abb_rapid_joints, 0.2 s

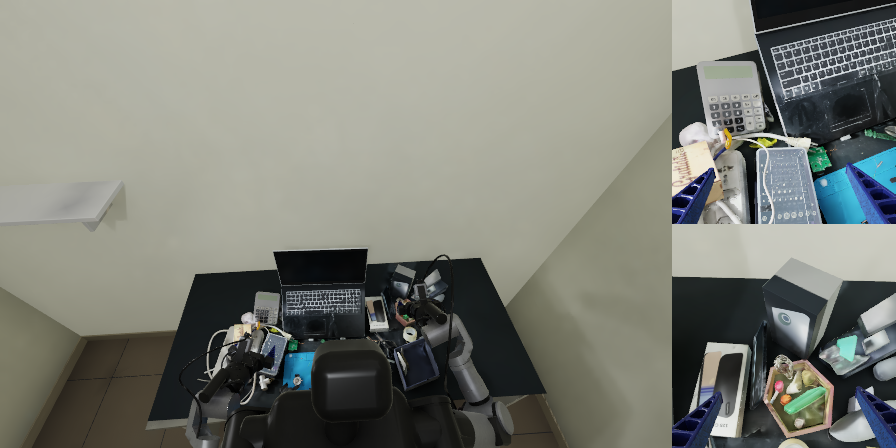R joints -11 -45 -6 -122 -37 70 -72, 475 -325 215, 77 8 -63, 9 -100 0, 103. L joints 29 30 20 -144 54 49 106, 337 280 215, 83 -27 -49, -33 -94 -3, 103. Camera -97 1 1313, 68 -2 -73, -5 -100 -2
T_ROB_R: MoveAbsJ [-11.1,-44.7,-5.7,-122.3,-37.1,70.2,-72.3], vmax, fine, tool0;
T_ROB_R: g_MoveTo 103.4;
T_ROB_L: MoveAbsJ [29.2,30.5,19.9,-144.0,53.8,49.0,105.8], vmax, fine, tool0;
T_ROB_L: g_MoveTo 103.4;

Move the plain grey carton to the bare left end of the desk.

T_ROB_R: MoveAbsJ [-21.5,-41.6,-0.6,-115.7,-29.5,76.9,-65.1], vmax, fine, tool0;
T_ROB_L: MoveAbsJ [31.9,27.3,13.5,-143.9,53.3,41.0,113.9], vmax, fine, tool0;
